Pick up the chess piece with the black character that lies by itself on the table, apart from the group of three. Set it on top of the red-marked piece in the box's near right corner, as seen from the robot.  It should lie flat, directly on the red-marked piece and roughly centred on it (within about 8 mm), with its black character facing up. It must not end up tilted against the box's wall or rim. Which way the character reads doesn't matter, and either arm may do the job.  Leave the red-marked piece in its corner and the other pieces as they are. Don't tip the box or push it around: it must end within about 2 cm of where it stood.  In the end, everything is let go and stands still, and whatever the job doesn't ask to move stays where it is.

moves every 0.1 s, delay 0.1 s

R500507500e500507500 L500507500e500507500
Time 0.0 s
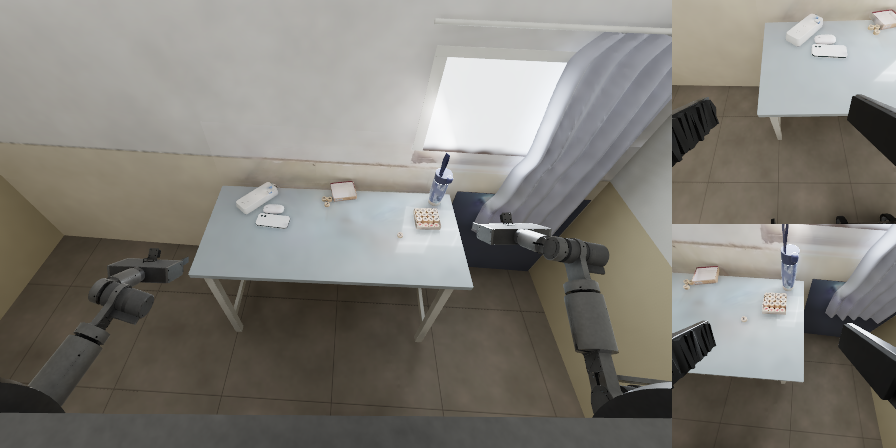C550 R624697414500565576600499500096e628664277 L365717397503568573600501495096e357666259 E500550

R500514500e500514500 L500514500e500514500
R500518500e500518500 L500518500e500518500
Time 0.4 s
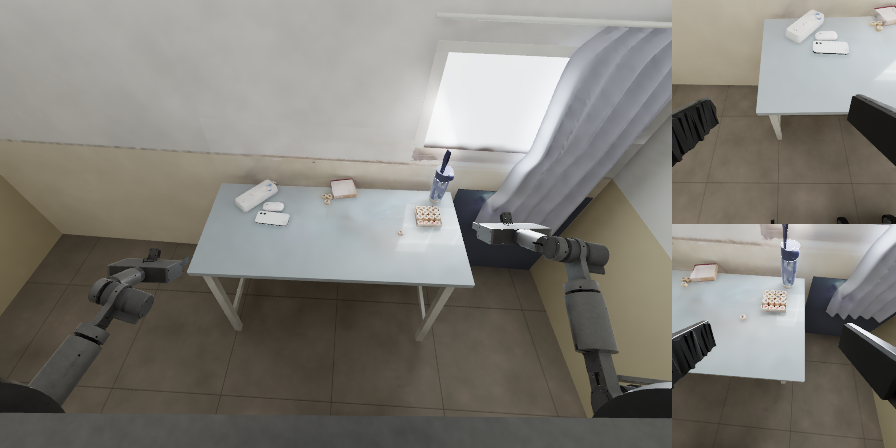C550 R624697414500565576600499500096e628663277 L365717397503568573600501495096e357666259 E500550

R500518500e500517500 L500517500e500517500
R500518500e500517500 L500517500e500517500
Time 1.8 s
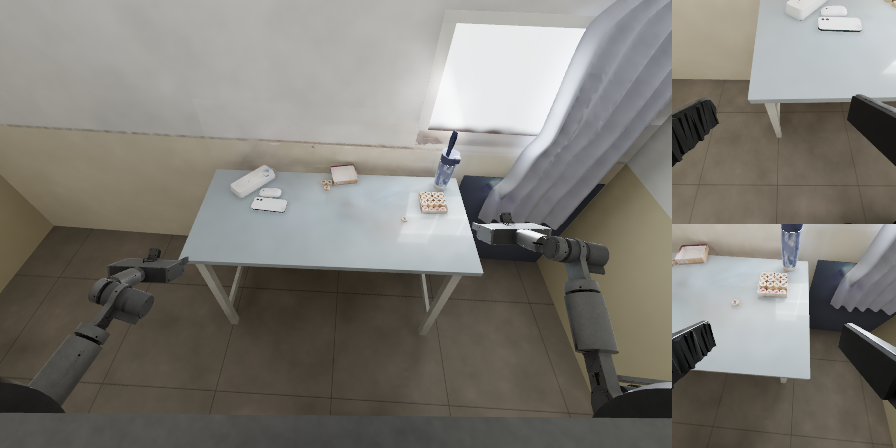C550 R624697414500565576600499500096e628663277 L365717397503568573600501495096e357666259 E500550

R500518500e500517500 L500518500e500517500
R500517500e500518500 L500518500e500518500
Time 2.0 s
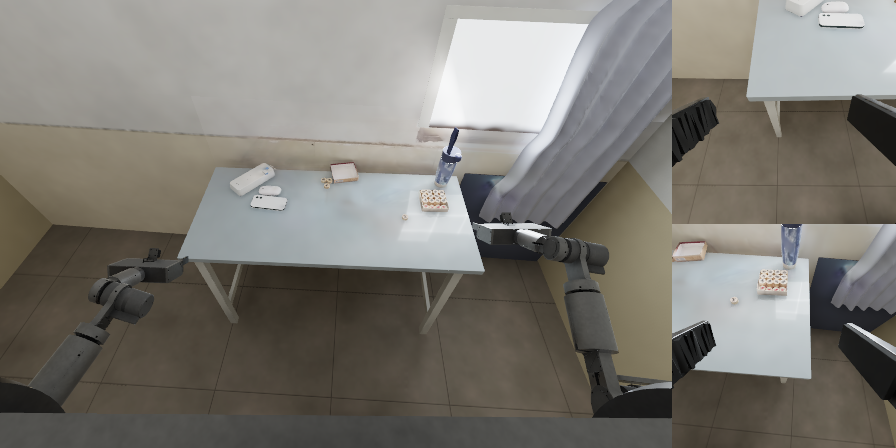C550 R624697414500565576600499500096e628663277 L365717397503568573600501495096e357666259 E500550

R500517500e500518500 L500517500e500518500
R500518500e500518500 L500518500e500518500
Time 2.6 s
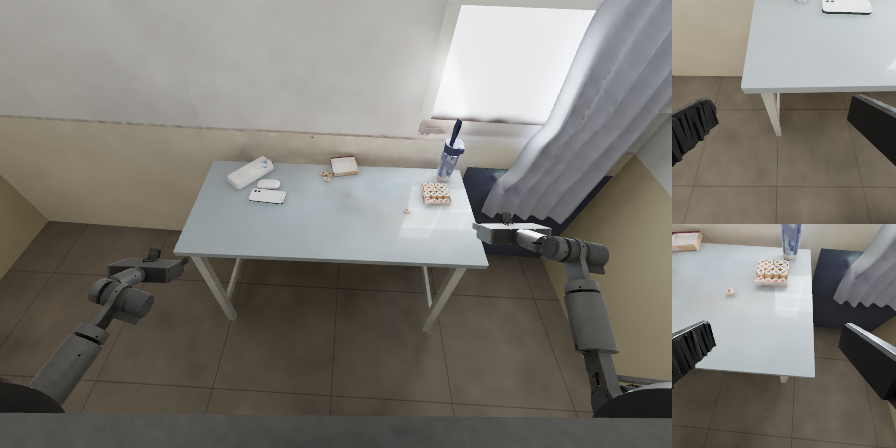C550 R624697414500565576600499500096e628663277 L365717397503568573600501495096e357666259 E500550

R500511500e500511500 L500512500e500511500
R500505500e500505500 L500505500e500505500
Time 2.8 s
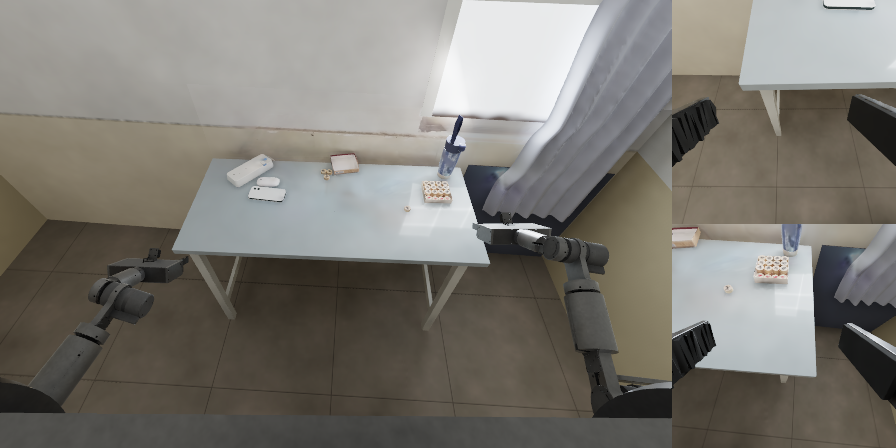C550 R624697414500565576600499500096e628663277 L365717397503568573600501495096e357666259 E500550

R500503500e500503500 L500502500e500503500
R500503499e500504500 L500503500e500504500
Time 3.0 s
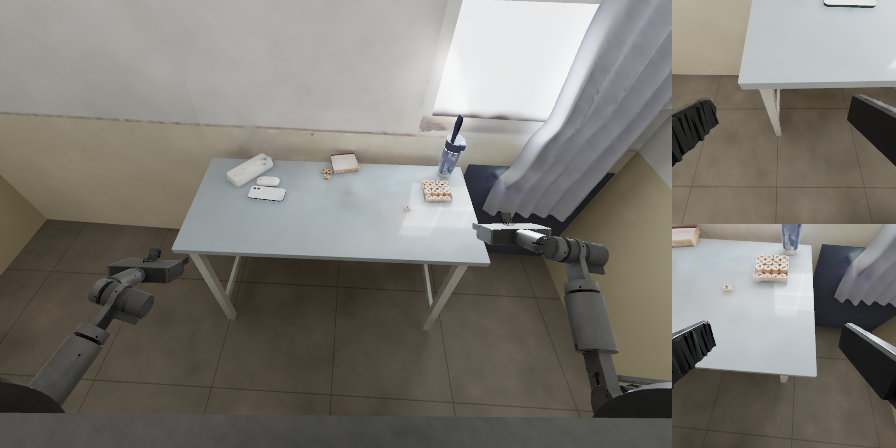C550 R624697414500565576600499500096e628663277 L365718397503568573600501495096e357666259 E500550

R500503499e500505500 L500503500e500505500
R500503500e500506501 L500503500e499506500
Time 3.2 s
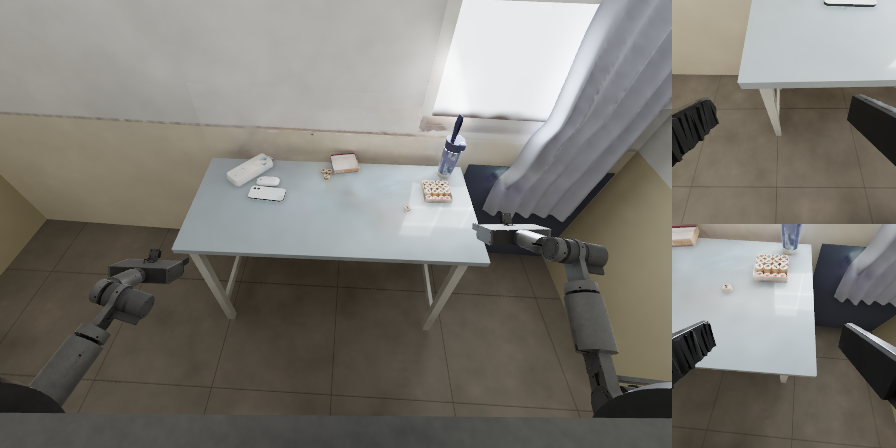C550 R624698414500565576600499500096e628663277 L365718397503568573600501495096e357666259 E500550

R500504500e500505500 L500504500e499505500
R500503500e500503500 L500502500e500503500
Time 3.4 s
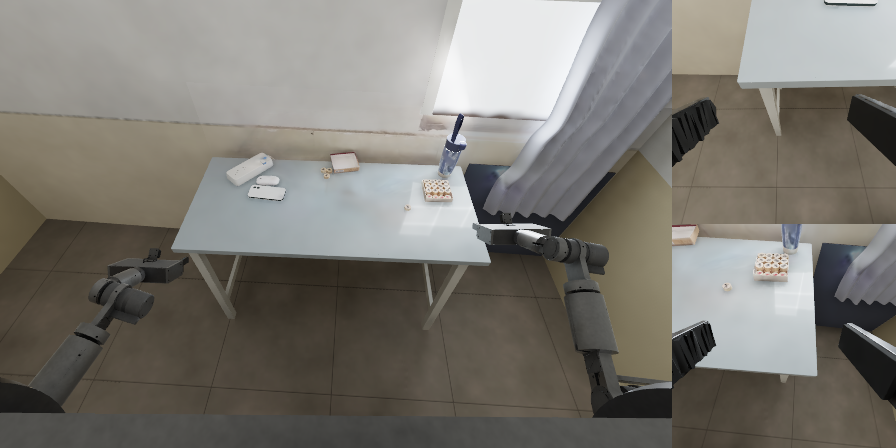C550 R624697414500565576600499500096e628663277 L365718397503568573600501495096e357666259 E500550

R500503500e500504501 L500502500e500504500
R500503500e500505501 L500503500e500505500
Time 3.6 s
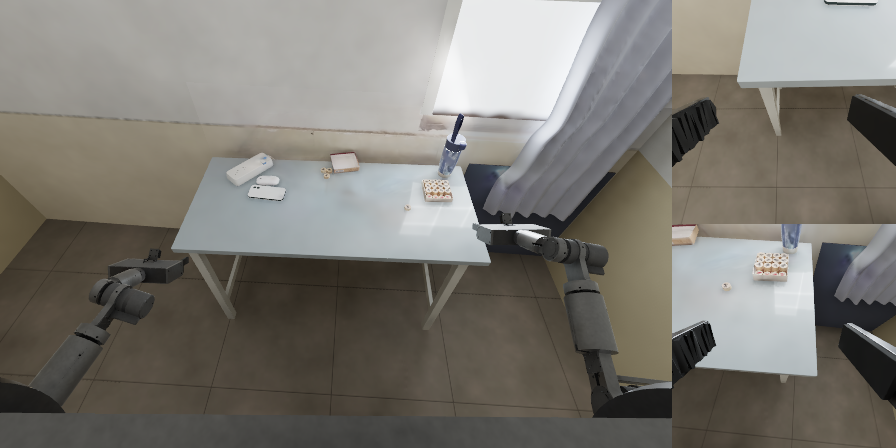C550 R624698414500565576600499500096e628664277 L365718397503568573600501495096e357666259 E500550

R500503500e500506501 L500503500e499506500
R500503500e500505500 L500504500e500505500
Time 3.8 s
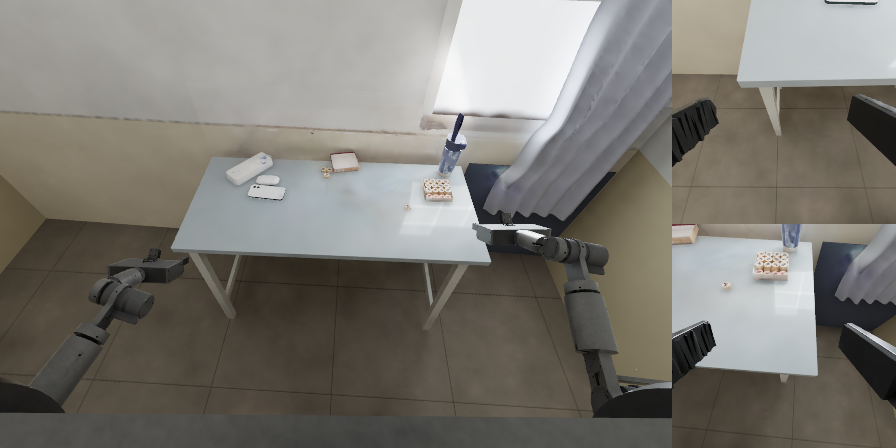C550 R624697414500565576600499500096e628663277 L365718397503568573600501495096e357666259 E500550

R500502500e500504500 L500503500e500504500
R500503500e500505500 L500503500e500505500
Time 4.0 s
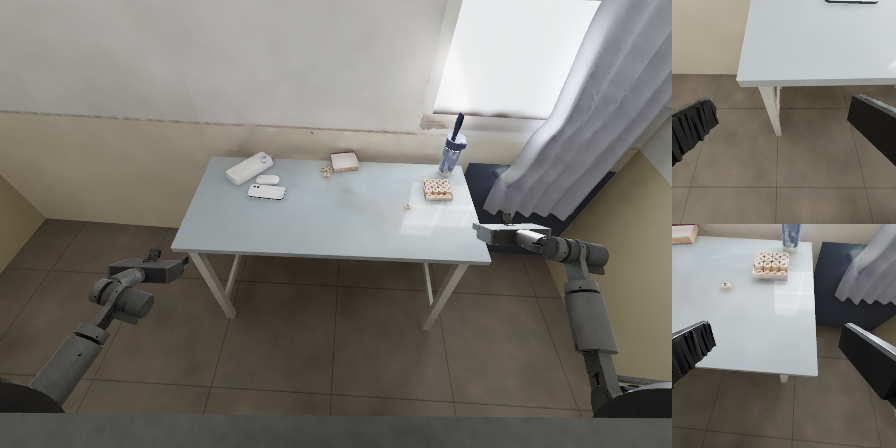C550 R624697414500565576600499500096e628663277 L365718397503568573600501495096e357666259 E500550

R500503500e500506500 L500502500e499506500
R500504500e500504500 L500503500e500504500
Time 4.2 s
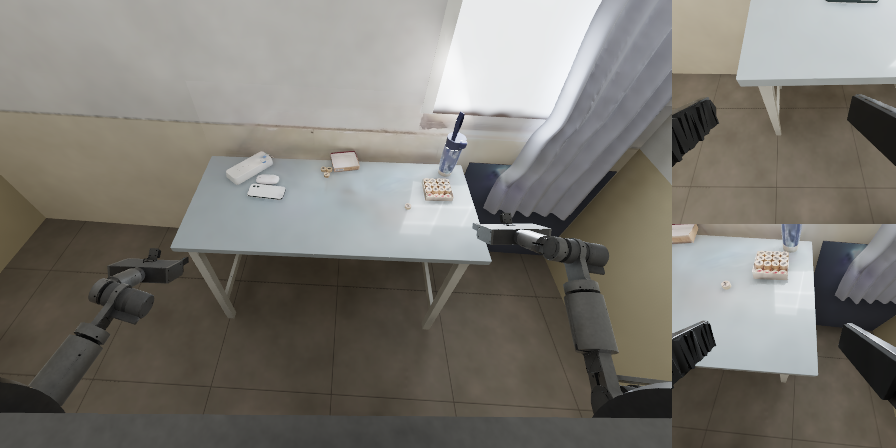C550 R624697414500565576600499500096e628663277 L365717397503568573600501495096e357666259 E500550

R500503500e500503500 L500503500e500503500
Re500503500 L500502500e500503500
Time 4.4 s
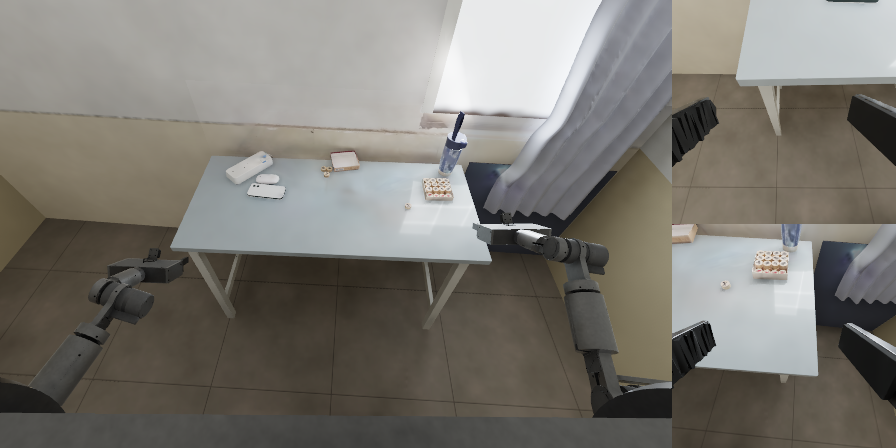C550 R624697414500565576600499500096e628663277 L365718397503568573600501495096e357666259 E500550

Re500503500 Le499503500
Re500503500 Le499503500
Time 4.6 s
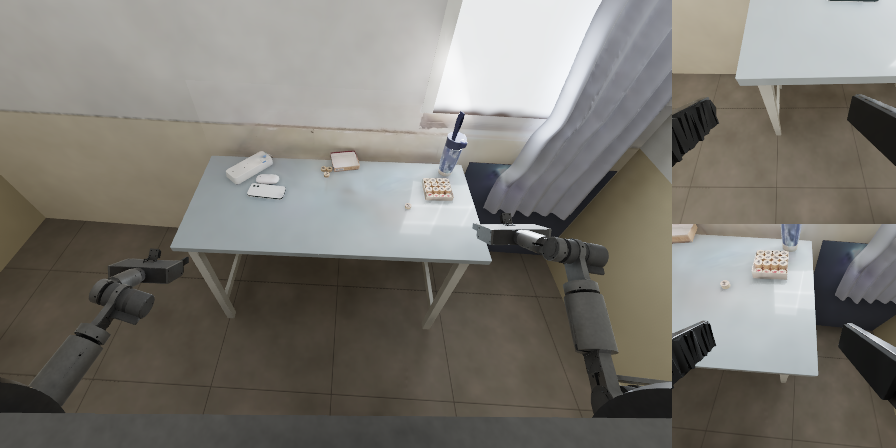C550 R624698414500565576600499500096e628663277 L365718397503568573600501495096e357666260 E500550

Re500503500 Le500503500
Re500503500 Le500503500
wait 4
B505498505
B509497510
B514495514
B518494516
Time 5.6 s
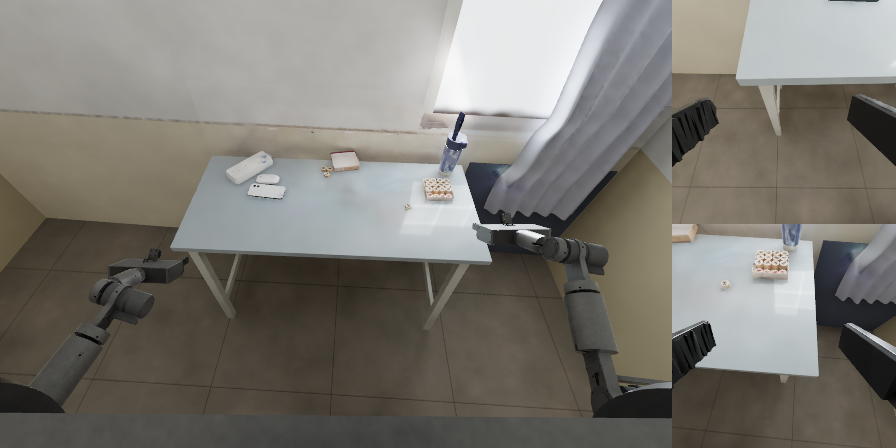C550 R624698414500565576600499500096e628663277 L365718397503568573600501495096e357666260 E500550

B520493518
B521492519
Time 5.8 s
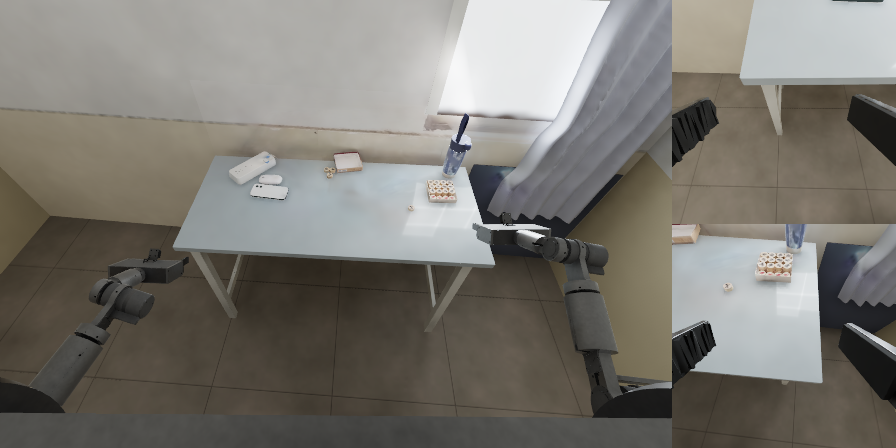C550 R624698414500565576600499500096e628663277 L365718397503568573600501495096e357666260 E500550

B521492519
B521492519
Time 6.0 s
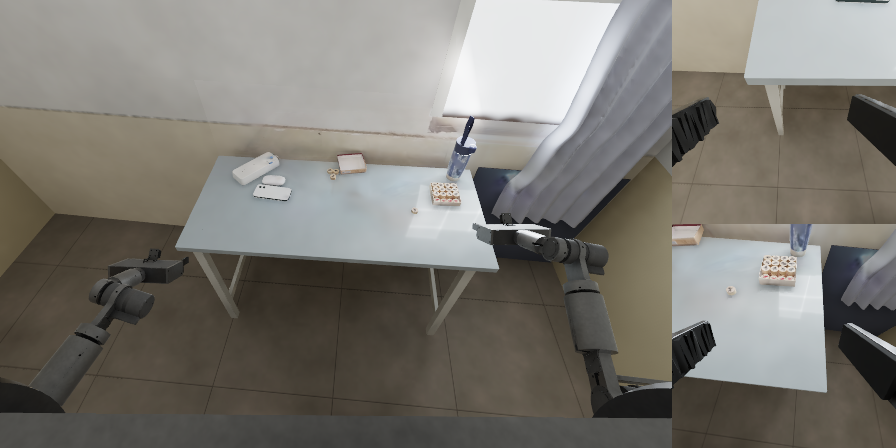C550 R624698414500565576600499500096e628663277 L365718397503568573600501495096e357666260 E500550

B521492520
B521492519
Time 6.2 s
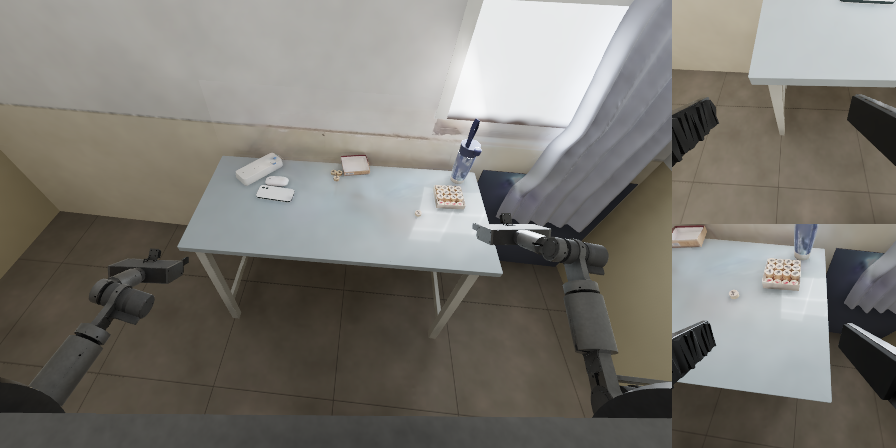C550 R624698414500565576600499500096e628663277 L365718397503568573600501495096e357666259 E500550

B521492520
B521493520
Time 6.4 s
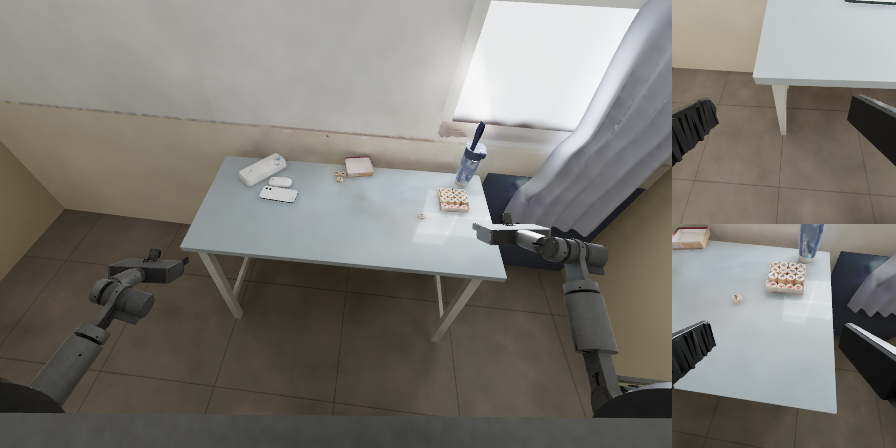C550 R624698414500565576600499500096e628663277 L365718397503568573600501495096e357666259 E500550

B521493520
B521493519
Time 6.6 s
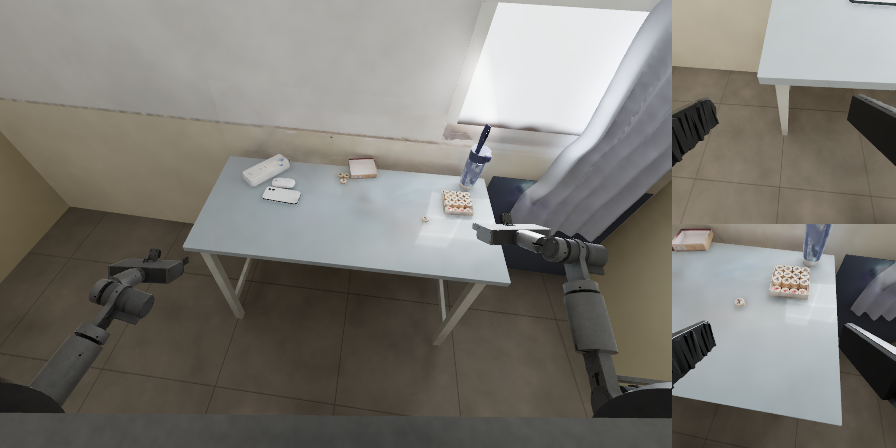C550 R624698414500565576600499500096e628663277 L365718397503568573600501495096e357666260 E500550

B521492519
B521492519
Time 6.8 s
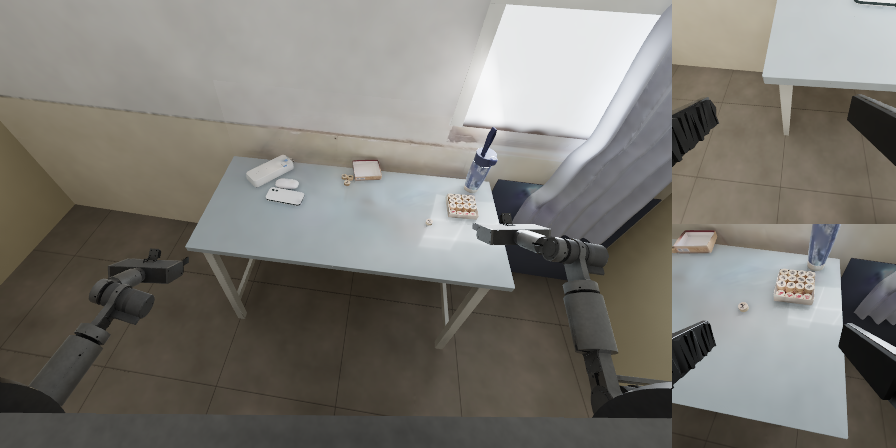C550 R624698414500565576600499500096e628663277 L365718397503568573600501495096e357666259 E500550

B521492519
B521492520
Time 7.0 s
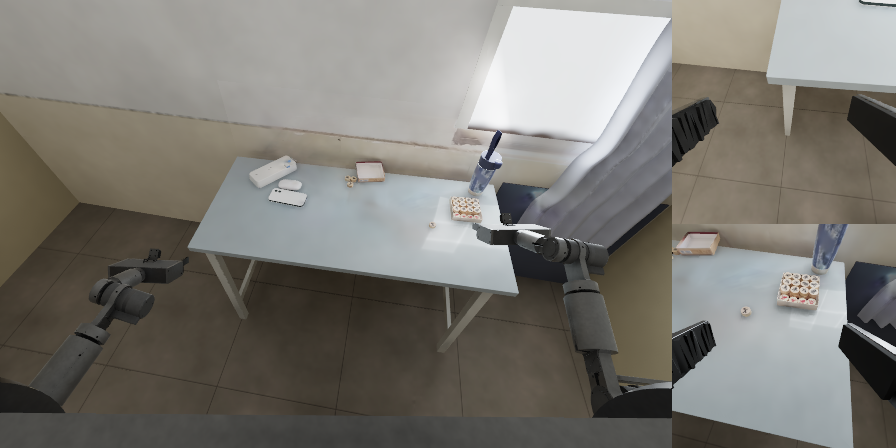C550 R624698414500565576600499500096e628663277 L365718397503568573600501495096e357666260 E500550

B521492520
B521492520
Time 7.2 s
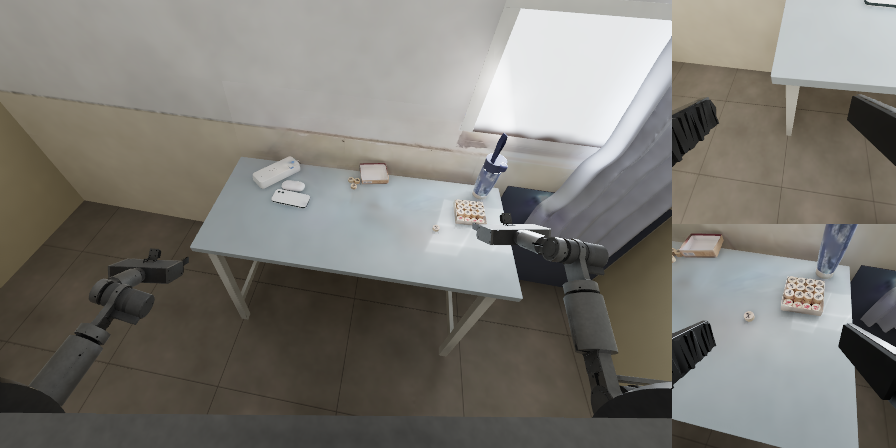C550 R624698414500565576600499500096e628663277 L365718397503568573600501495096e357666259 E500550

B521492520
B521492519
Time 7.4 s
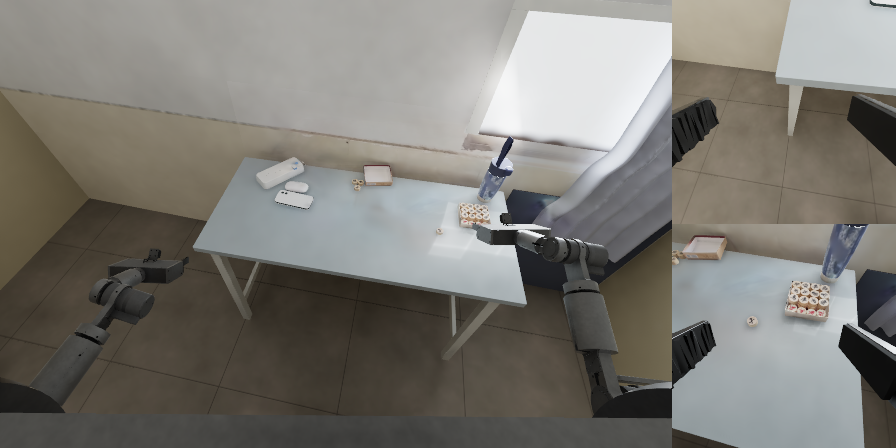C550 R624698414500565576600499500096e628663277 L365718397503568573600501495096e357666260 E500550

B521492519
B520492519
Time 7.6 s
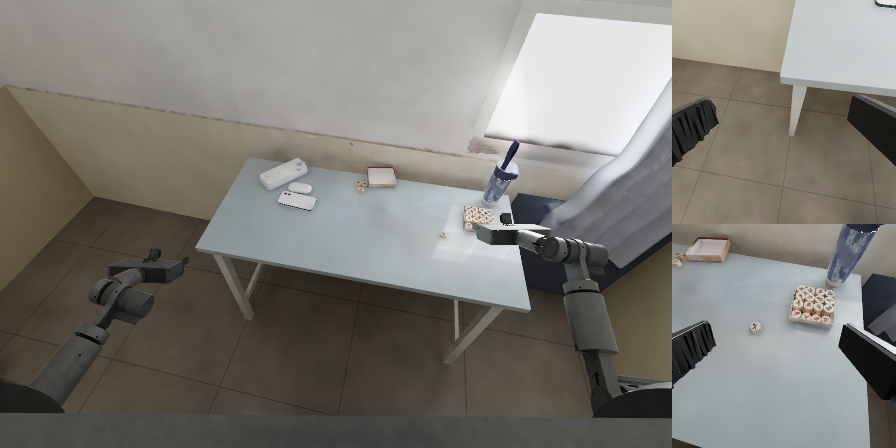C550 R624698414500565576600499500096e628663277 L365718397503568573600501495096e357666259 E500550

B520492519
B520492519
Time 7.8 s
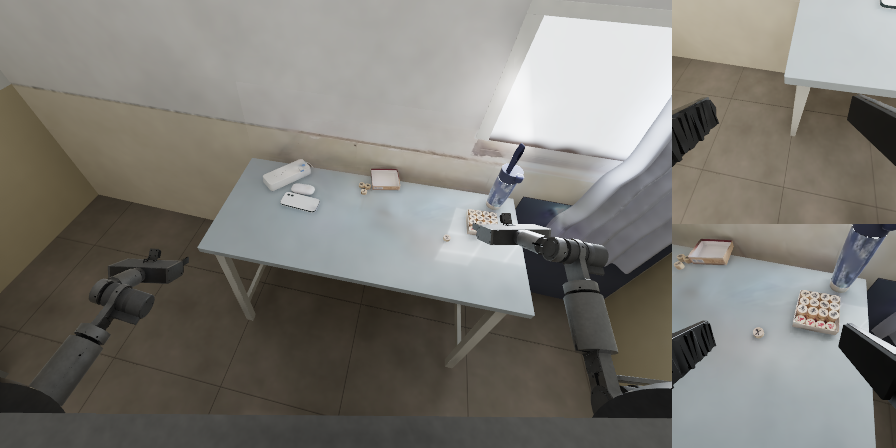C550 R624698414500565576600499500096e628663277 L365718397503568573600501495096e357666259 E500550

B521492519
B521492519
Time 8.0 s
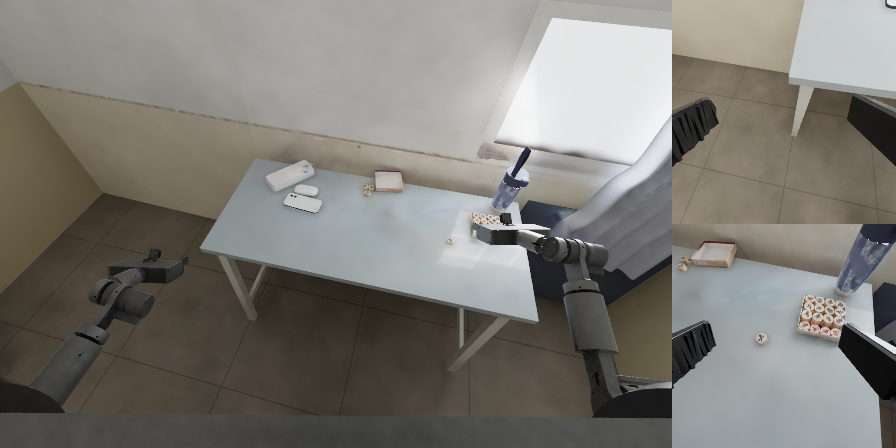C550 R624698414500565576600499500096e628663277 L365718397503568573600501495096e357666260 E500550

B521492520
B521492520
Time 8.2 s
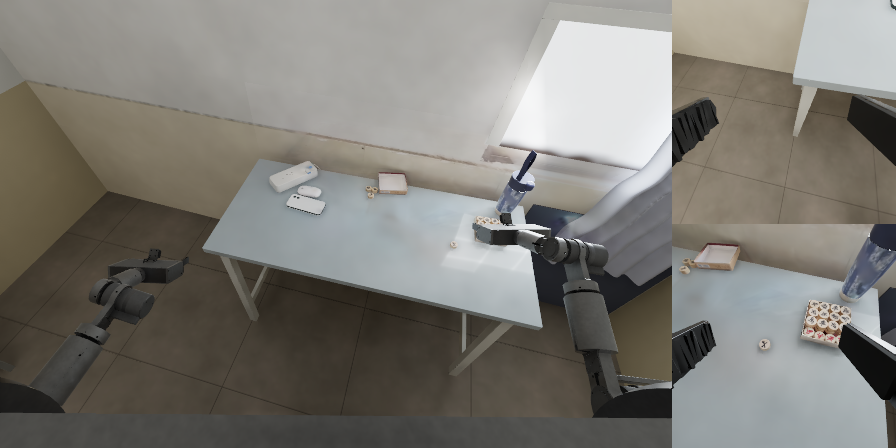C550 R624698414500565576600499500096e628663277 L365718397503568573600501495096e357666259 E500550

B521492520
B520492520
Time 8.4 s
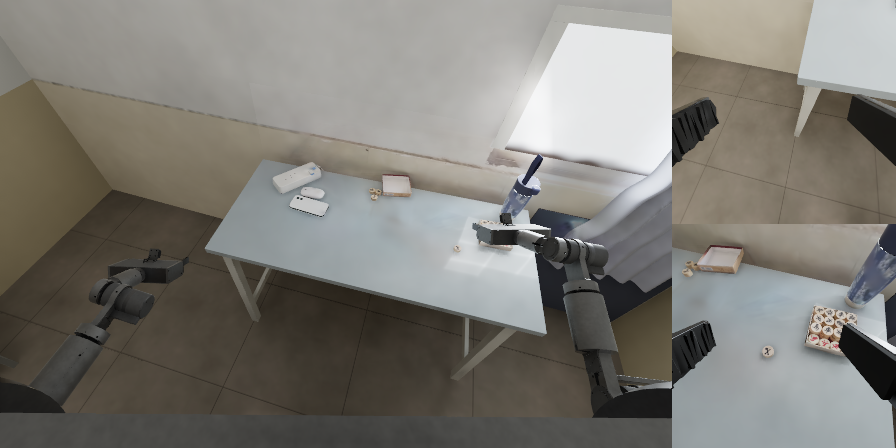C550 R624698414500565576600499500096e628663277 L365718397503568573600501495096e357666260 E500550

B520492519
B520492519
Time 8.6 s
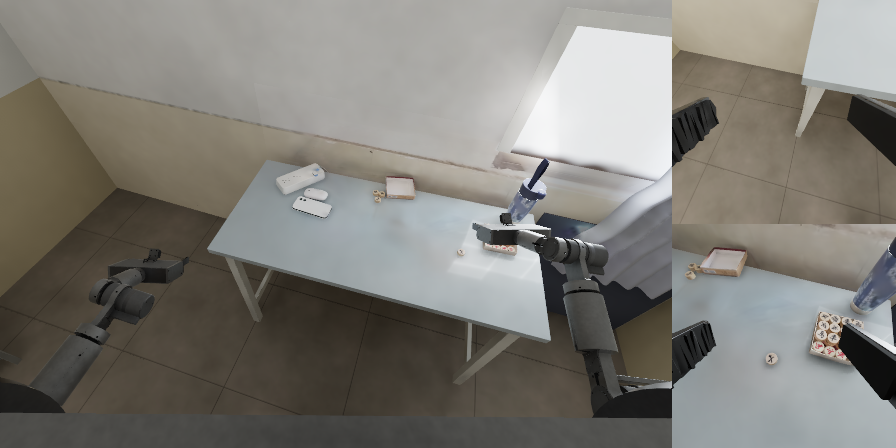C550 R624698414500565576600499500096e628663277 L365718397503568573600501495096e357666260 E500550

B521492519
B521492519
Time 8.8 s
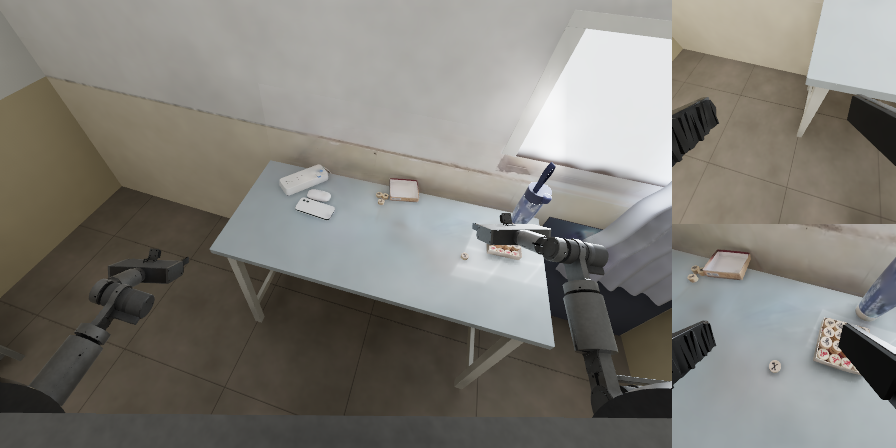C550 R624698414500565576600499500096e628663277 L365718397503568573600501495096e357666260 E500550

B521492520
B521492520
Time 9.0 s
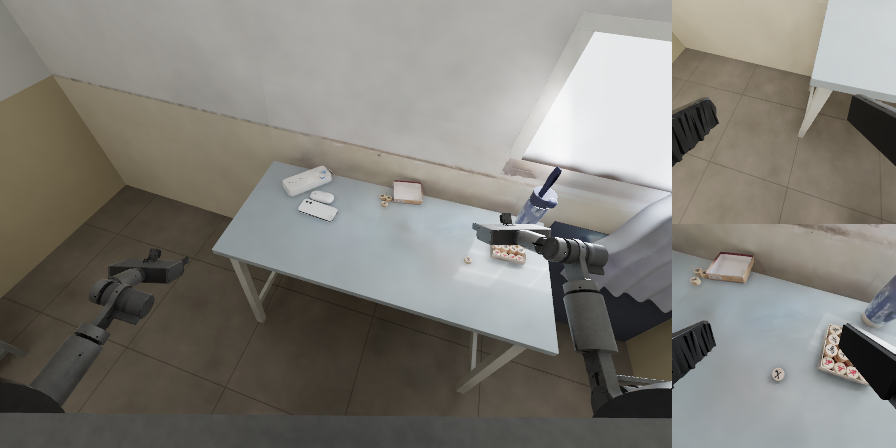C550 R624698414500565576600499500096e628663277 L365718397503568573600501495096e357666259 E500550

B520492520
B520491520
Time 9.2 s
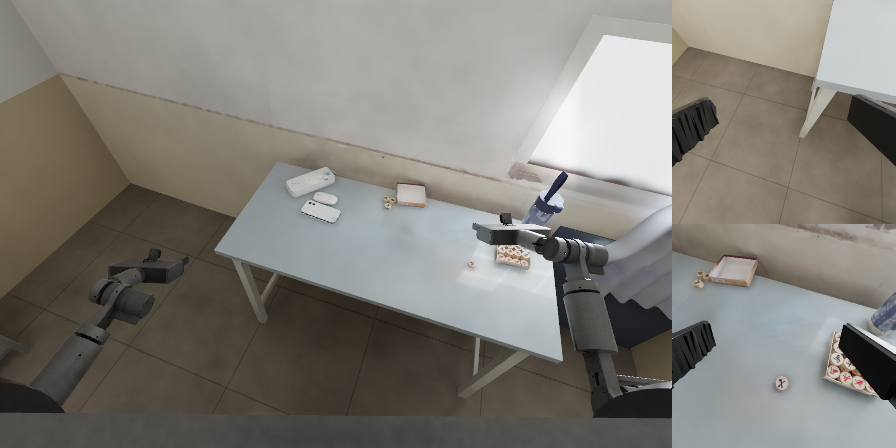C550 R624698414500565576600499500096e628663277 L365718397503568573600501495096e357666259 E500550

B520491519
B520491519
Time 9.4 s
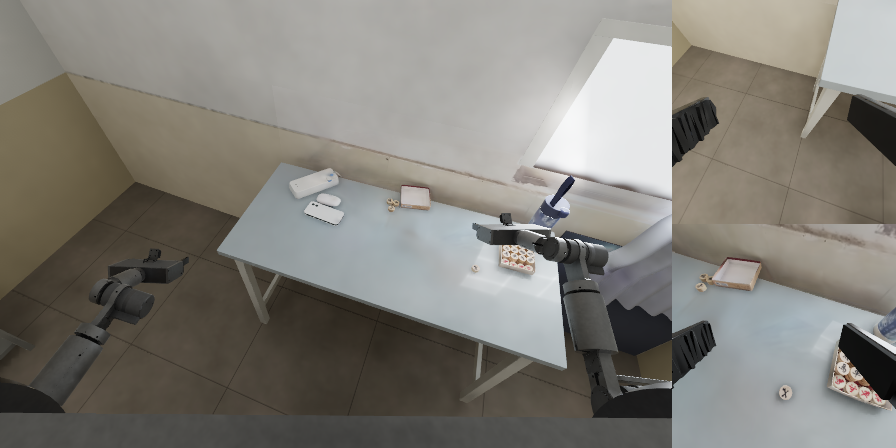C550 R624698414500565576600499500096e628663277 L365718397503568573600501495096e357666260 E500550

B521492519
B521492519
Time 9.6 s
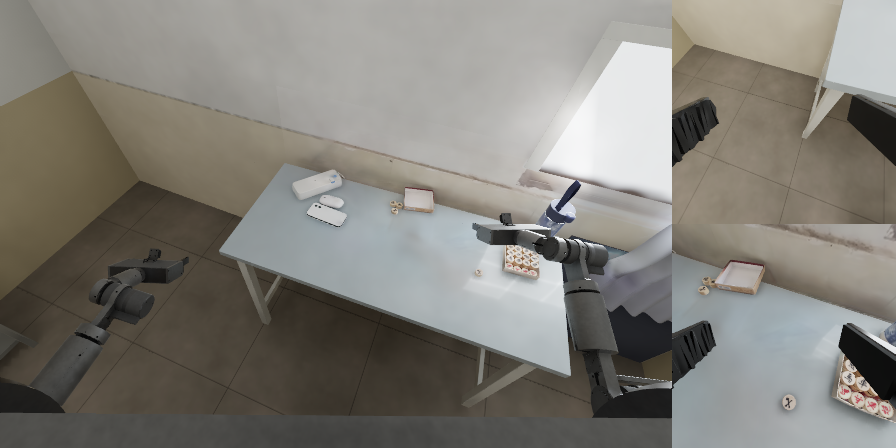C550 R624698414500565576600499500096e628663277 L365718397503568573600501495096e357666259 E500550

B521492519
B521492519
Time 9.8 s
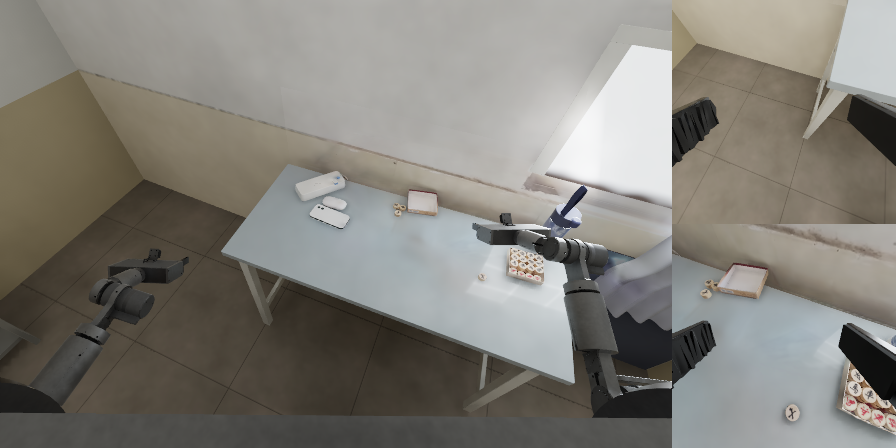C550 R624698414500565576600499500096e628663277 L365718397503568573600501495096e357666259 E500550

B521492519
B520492520
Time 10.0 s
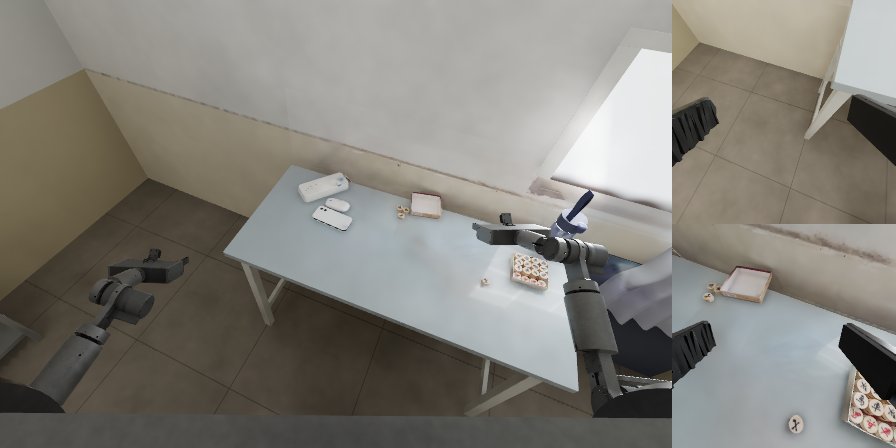C550 R624698414500565576600499500096e628663277 L365718397503568573600501495096e357666259 E500550

B520493520
B520493520
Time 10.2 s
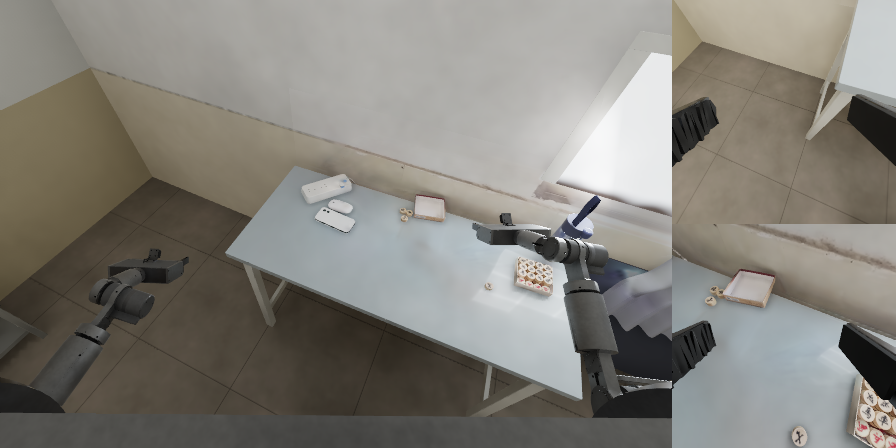C550 R624698414500565576600499500096e628663277 L365718397503568573600501495096e357666259 E500550

B521493519
B516495515
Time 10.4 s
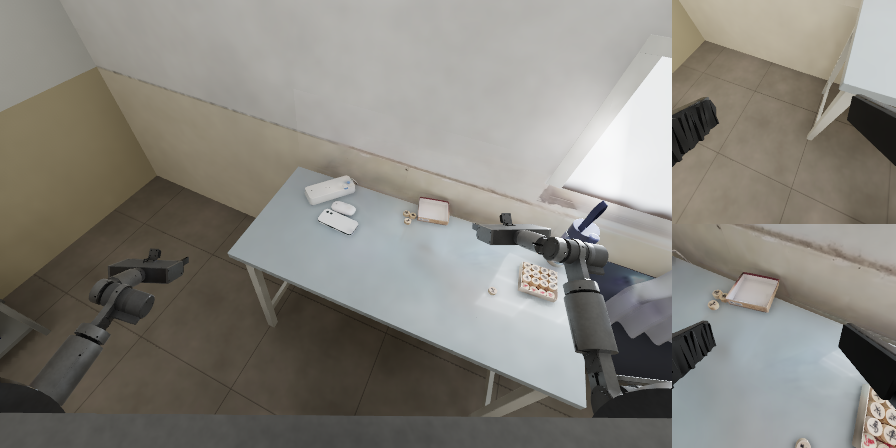C550 R624698414500565576600499500096e628663277 L365718397503568573600501495096e357666260 E500550

B512496510
B507498506
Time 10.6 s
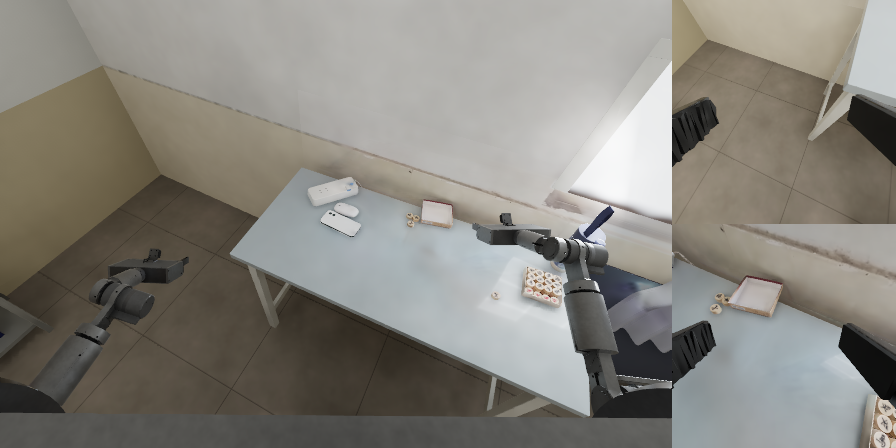C550 R624698414500565576600499500096e628663276 L365718397503568573600501495096e357666259 E500550

hold
hold
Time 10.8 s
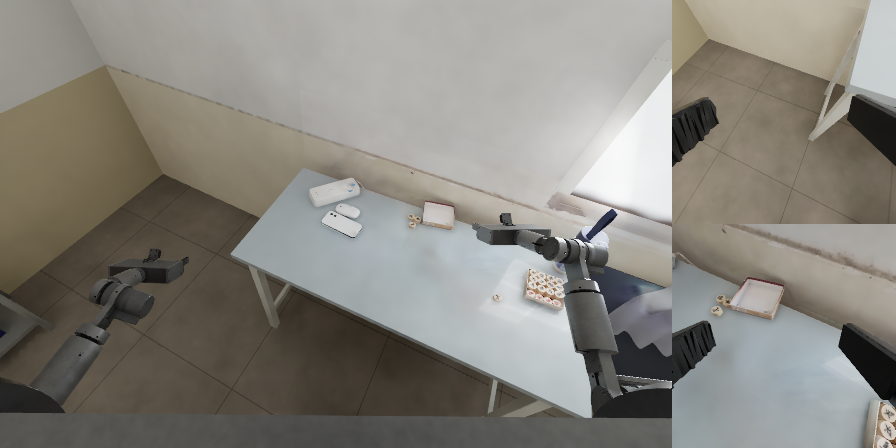C550 R624698414500565576600499500096e628663277 L365718397503568573600501495096e357666260 E500550

hold
hold
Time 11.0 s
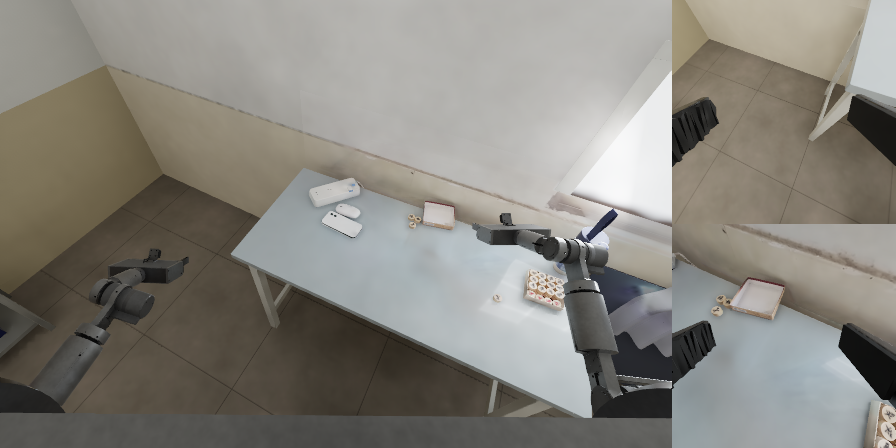C550 R624698414500565576600499500096e628663277 L365718397503568573600501495096e357666260 E500550

R502504494495502501491
R504507488490505502491
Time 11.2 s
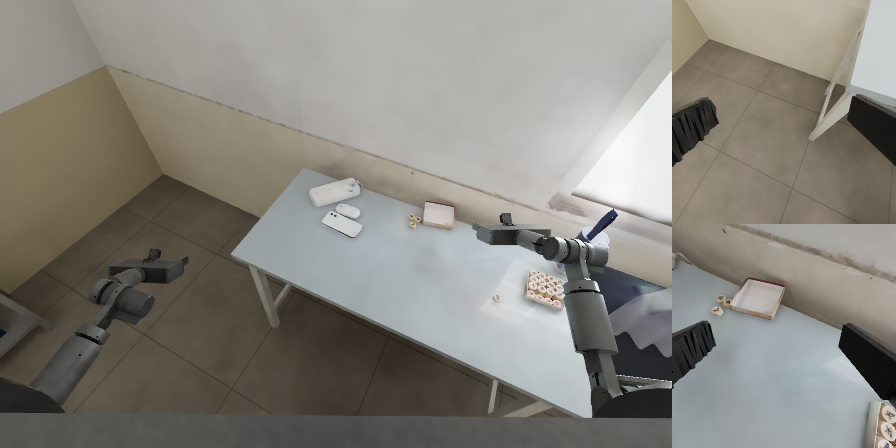C550 R624698414501566575600500500093e627663277 L365718397503568573600501495096e357666259 E500550

R508512479488507503487
R512519469486508504489
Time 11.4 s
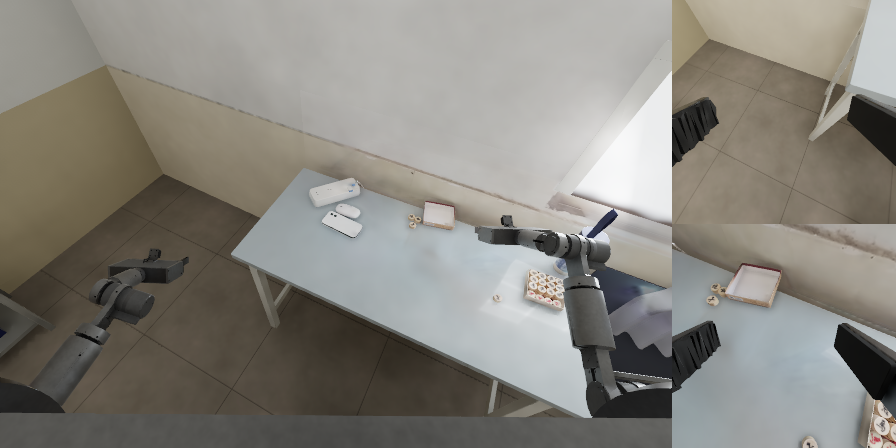C550 R626701410502573568600501495085e626663278 L365718397503568573600501495096e357666260 E500550

R515524462484508504487
R517527457482509504489
